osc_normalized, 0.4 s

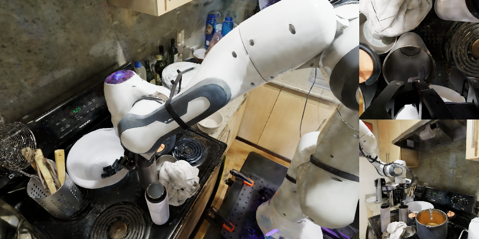R 488 169 201, -2 0 -100, -15 99 0, 36. Camera 158 415 806, 38 -59 -71, -84 -55 0

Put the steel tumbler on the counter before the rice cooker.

[0.019, 0.004, -0.165, -0.001, -0.009, 0.000, 1.00]
